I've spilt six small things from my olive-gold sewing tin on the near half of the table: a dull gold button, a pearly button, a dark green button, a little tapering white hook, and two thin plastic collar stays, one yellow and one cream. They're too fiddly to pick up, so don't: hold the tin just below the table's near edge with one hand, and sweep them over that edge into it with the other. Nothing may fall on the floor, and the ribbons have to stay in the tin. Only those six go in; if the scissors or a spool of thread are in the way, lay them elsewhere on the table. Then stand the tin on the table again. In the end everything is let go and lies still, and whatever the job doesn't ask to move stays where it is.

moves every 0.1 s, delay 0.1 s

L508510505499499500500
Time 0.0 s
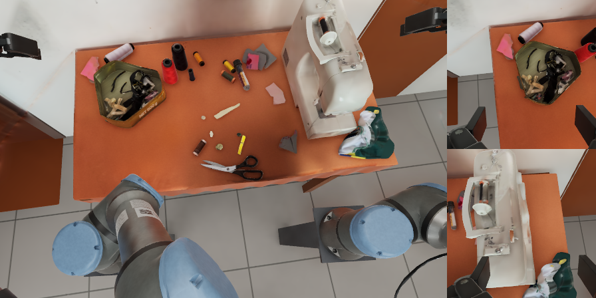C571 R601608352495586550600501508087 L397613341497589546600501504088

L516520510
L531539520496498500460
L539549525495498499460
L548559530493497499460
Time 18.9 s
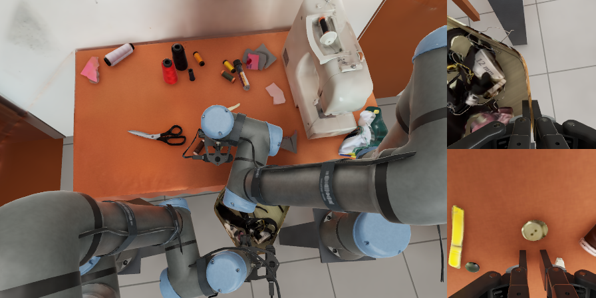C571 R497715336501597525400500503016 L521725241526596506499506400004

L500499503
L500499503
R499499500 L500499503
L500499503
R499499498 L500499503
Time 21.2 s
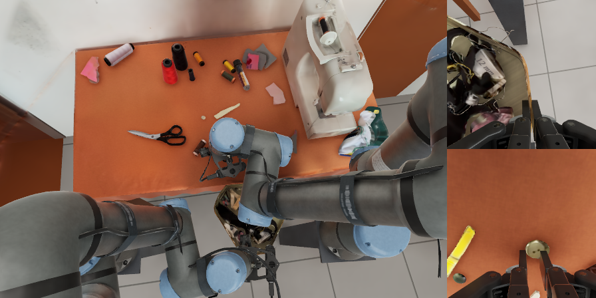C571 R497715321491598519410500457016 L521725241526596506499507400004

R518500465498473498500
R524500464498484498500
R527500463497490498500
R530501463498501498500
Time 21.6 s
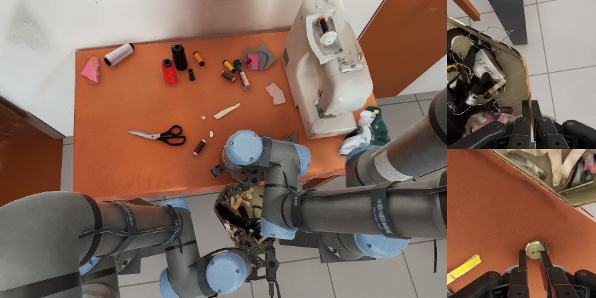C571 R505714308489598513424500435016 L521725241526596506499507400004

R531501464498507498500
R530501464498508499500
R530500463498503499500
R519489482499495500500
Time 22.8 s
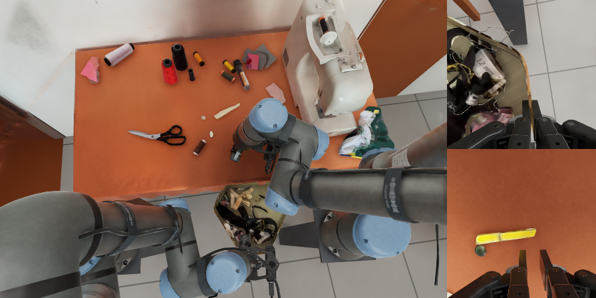C571 R508710327478597507469500405016 L521725241526596506499507400004

R497502512500494500500
hold
hold
hold
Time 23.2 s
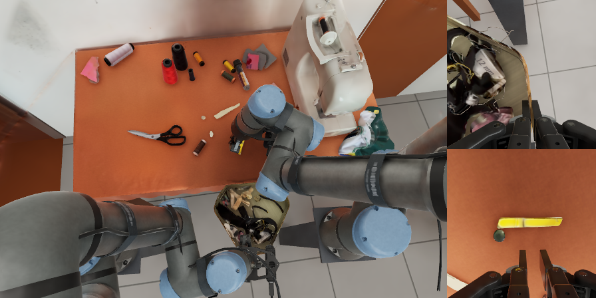C571 R508710330478597506474500403016 L521725241526596506499507400004

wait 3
R501506502500500500508
R502512504500500501508
R503514503500500500508
R504511500
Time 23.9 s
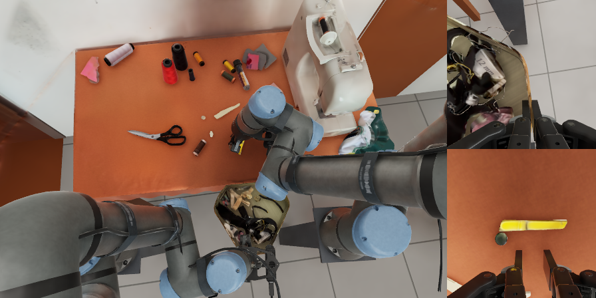C571 R508713331477597506474499403024 L521725241526596506499507400004

R511506497500504499500
R518503495500509500500
R521500496500525500500
R519499497500537500500
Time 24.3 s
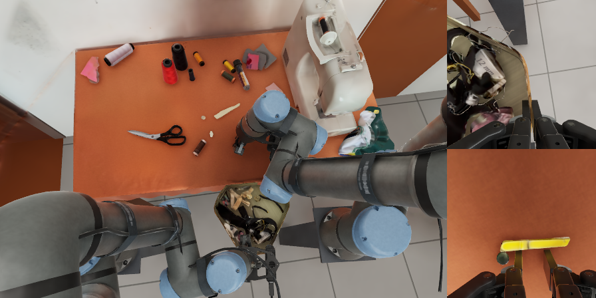C571 R514715330478597508463500407024 L521725241526596506499507400004

R518499495500546500500
R518500492500546499500
R517500487499545499500
R517500484499544499500
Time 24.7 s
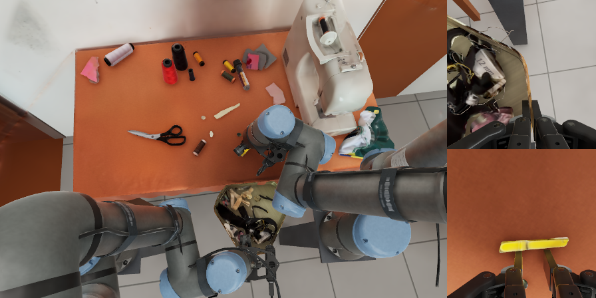C571 R520715328488598518417500444024 L521725241526596506499507400004

R516499476498540500500
R514499471498537500500
R510500463497530500500
R507500459497526499500
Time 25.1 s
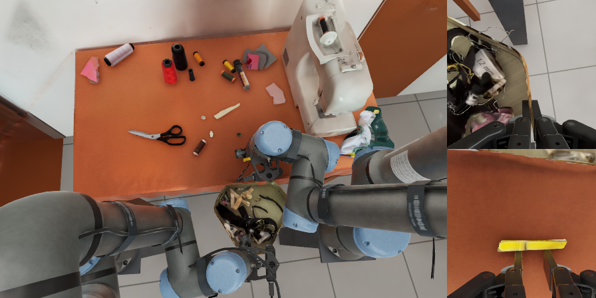C571 R525715318497598519401500488024 L521725241526596506499507400004

R503500455497519500500
R500500454497515500500
R498500452497508500500
R496500452497504500500
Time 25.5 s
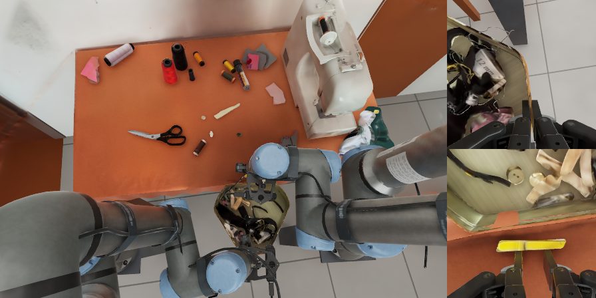C571 R526715301501599515400500509024 L521725241526596506499507400004

R495488473499499500500
R494477496501497500500
R489479536503493500486
R485492560504490500486
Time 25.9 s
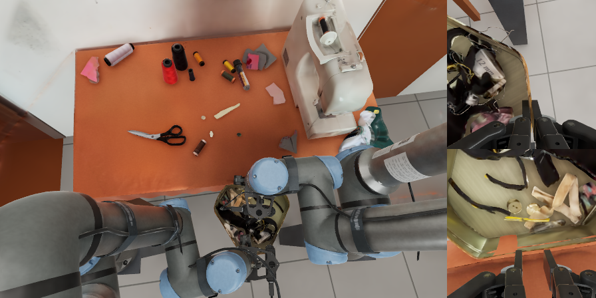C571 R523709297501599516400500505023 L521725241526596506499507400004

R483501578505488500487
R482501577506488500500
R483501578506488501500
R483502578505488501500
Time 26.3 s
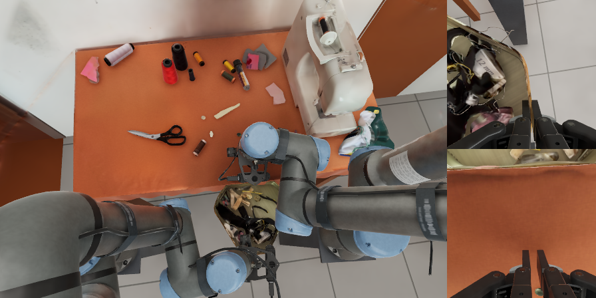C571 R517709326498597522400500490010 L521725241526596506499507400004

R486501566504490501500
R487501554503492500500
R493500528502495500500
R497500512
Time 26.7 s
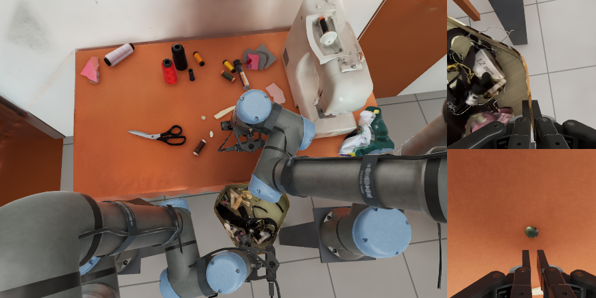C571 R512710346494596526402500479010 L521725241526596506499507400004

hold
hold
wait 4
R501506499
R501511498
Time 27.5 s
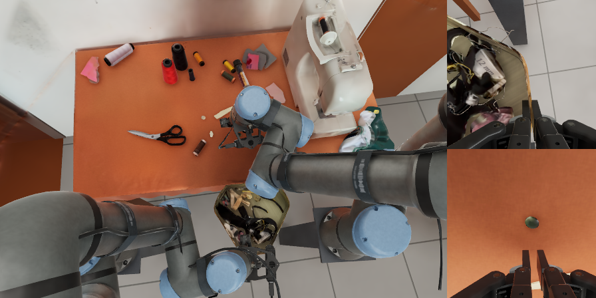C571 R512710346494596526402500479010 L521725241526596506499507400004

R501514497
R501511496
R503507488499501499500
R505504480
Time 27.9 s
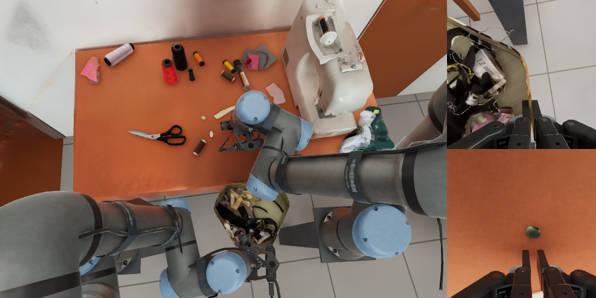C571 R513714344494596526402500479010 L521725241526596506499507400004

R507501469498501499500
R508501463497500500500
R508500458496500500500
R509501457497500500500
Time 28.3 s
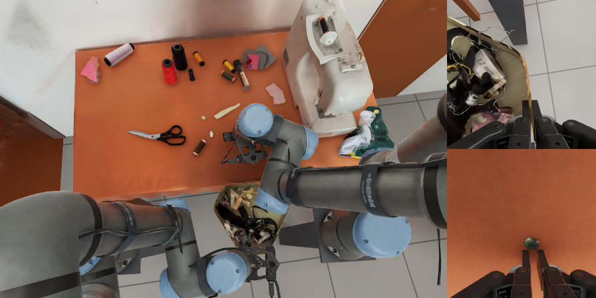C571 R516715332495597522402500479010 L521725241526596506499507400004

R509500457497500499500
R509500456497500499500
R509500457496500499500
R509500457497500500500
